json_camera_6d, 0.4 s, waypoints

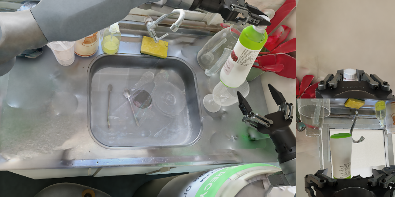R 269 -29 657, -34 -87 36, -90 19 -39, 103. L 279 -189 615, 95 24 20, -4 74 -67, 30. Camera 988, 25 -33 -91
{"right": {"position": [0.269, -0.029, 0.657], "rotation": [-0.263, 0.460, 0.848, -0.902, 0.194, -0.386], "gripper": 0.103}, "left": {"position": [0.279, -0.189, 0.615], "rotation": [0.311, -0.629, -0.712, -0.043, 0.739, -0.672], "gripper": 0.030}}

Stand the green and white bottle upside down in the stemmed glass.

{"right": {"position": [0.268, -0.033, 0.663], "rotation": [-0.263, 0.467, 0.844, -0.898, 0.200, -0.391], "gripper": 0.103}, "left": {"position": [0.267, -0.202, 0.604], "rotation": [0.295, -0.667, -0.685, -0.081, 0.696, -0.713], "gripper": 0.017}}
